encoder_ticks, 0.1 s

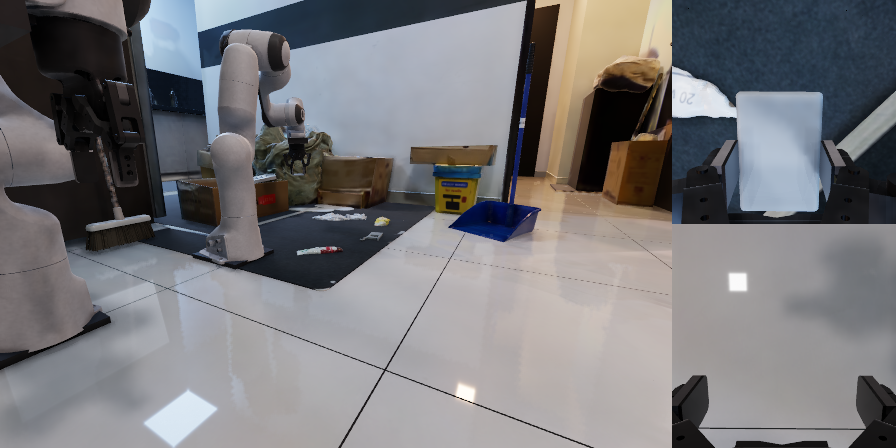R joints 1 -41 1 -153 0 112 46, 330 -242 315, 0 0 -100, -100 0 0, 85. L joints 40 9 69 -121 -11 124 117, -158 781 250, 2 2 -100, -74 -67 -2, 44. Camera 740 -413 347, -48 84 -24, 87 50 0
2059,1582,2054,307,2054,3324,2569,85,2499,2146,2835,668,1923,3463,3383,44

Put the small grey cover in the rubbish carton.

2059,1582,2054,307,2054,3324,2569,85,2624,2260,2785,749,1823,3424,3454,4
